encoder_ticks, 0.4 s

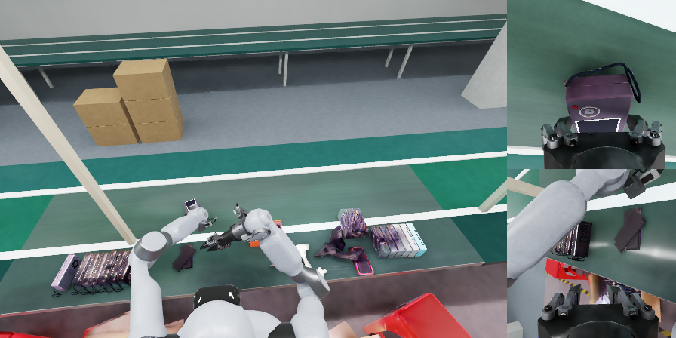R joints -18 74 0 108 167 -35 88, 412 112 295, 2 77 -64, 10 -63 -77, 40. L joints 157 74 -82 -46 35 -4 38, 797 240 43, 63 26 -73, -35 94 3, 78. Camera -112 -68 1282, 70 -5 -71, -9 -100 -2
1846,2891,2053,3277,3943,1646,3044,40,3831,2886,1111,1521,2442,1997,2479,78

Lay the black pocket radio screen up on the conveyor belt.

1846,2891,2053,3277,3943,1646,3044,40,3845,2895,1115,1542,2447,2002,2472,36
